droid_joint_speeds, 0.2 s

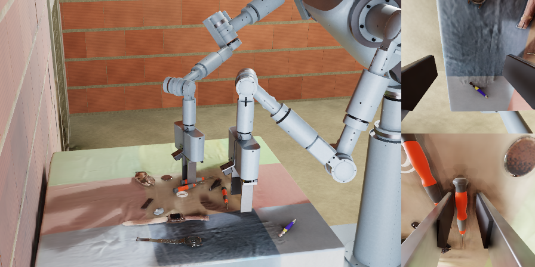R joints 18 108 18 -30 55 79 32, 529 29 17, 1 1 -100, 25 -97 0, 29. L joints -156 -89 102 -113 -7 131 -16, 457 412 136, 2 0 -100, 1 -100 0, 88. Camera 820 1725 865, -18 -91 -37, -98 19 0

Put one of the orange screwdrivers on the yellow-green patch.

[-0.01, 0.06, 0.01, 0.06, -0.05, -0.02, 0.01, 0.73, 0.00, 0.00, 0.00, 0.00, 0.00, 0.00, 0.00, 0.01]
